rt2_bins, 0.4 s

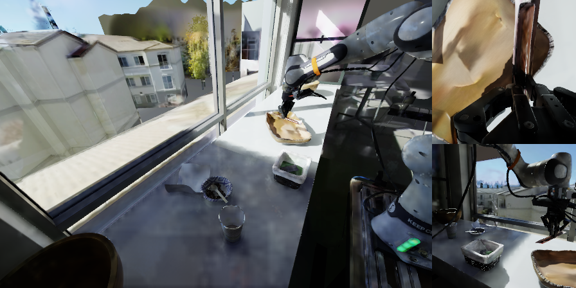R 517 -434 174, 1 -1 -100, 36 93 -1, 14. Camera 322 564 615, 50 -66 -56, -82 -57 -6

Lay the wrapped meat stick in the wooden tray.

0 122 83 125 127 129 82 254
